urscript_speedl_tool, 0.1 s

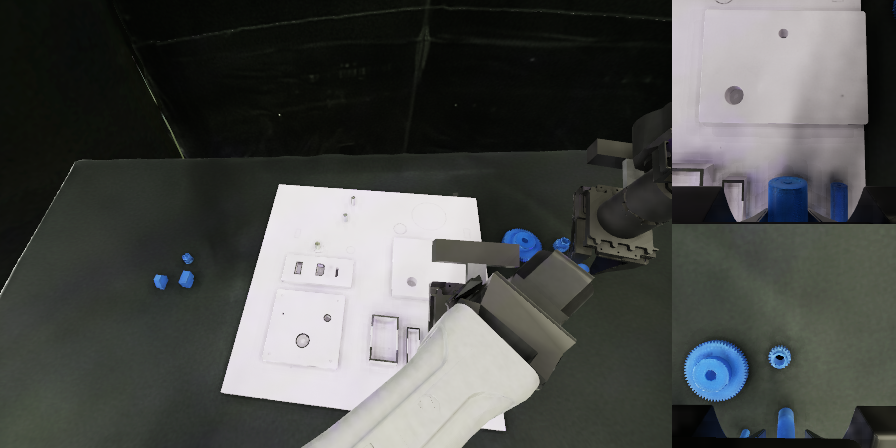R 357 486 243, 6 97 22, 96 0 -27, 34. L 138 505 125, 4 91 42, 99 0 -11, 30. Camera 533, -3 82 56, 100 4 0

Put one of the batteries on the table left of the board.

speedl(in_tool([0.001, 0.000, -0.010, 0.00, 0.00, 0.00]), a=5) # right
rq_move(139) # right
speedl(in_tool([0.014, -0.010, -0.034, 0.00, 0.00, 0.00]), a=5) # left
rq_move(255) # left
